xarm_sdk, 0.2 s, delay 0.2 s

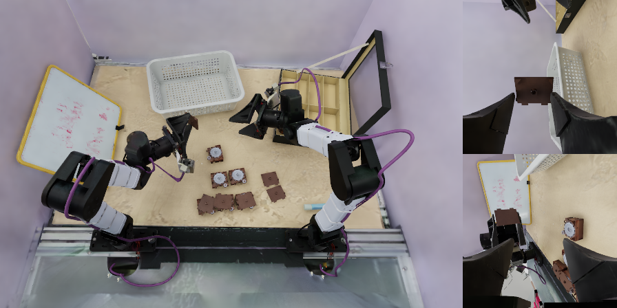R 354 -50 155, 38 84 -39, 1 -43 -90, 78. L 337 112 177, 55 -84 -4, -6 1 -100, 56. Camera -186 12 975, 46 -4 -89, 0 -100 4
right.set_servo_cartesian([353.5, -50.0, 154.8, -113.6, -10.2, -20.1])
right.set_gripper_position(746)
left.set_servo_cartesian([337.2, 111.6, 177.3, -92.1, -2.6, -146.7])
left.set_gripper_position(534)

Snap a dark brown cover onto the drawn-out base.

right.set_servo_cartesian([346.4, -56.7, 177.3, -90.1, -0.4, -16.3])
right.set_gripper_position(741)
left.set_servo_cartesian([329.9, 14.8, 175.0, -89.8, 0.1, -160.1])
left.set_gripper_position(142)
